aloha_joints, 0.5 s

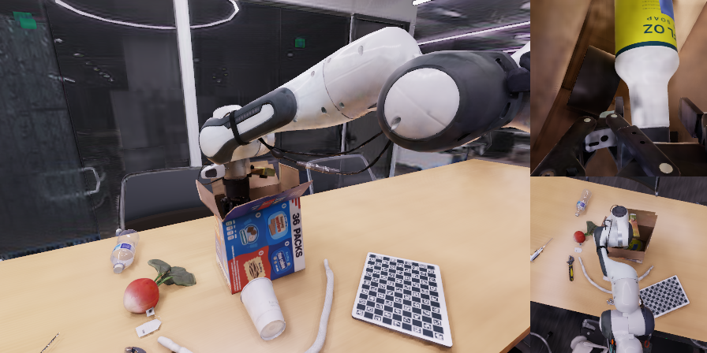R joints 18 53 2 -61 -2 106 -95, 701 239 142, -11 -5 -99, -91 -40 12, 58. Camera 70 440 512, 88 -38 -30, -40 -92 -2
[0.307, 0.922, 0.040, -1.057, -0.030, 1.858, -1.655, 0.66]

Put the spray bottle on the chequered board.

[0.301, 0.907, 0.042, -1.142, -0.028, 1.947, -1.657, 0.66]
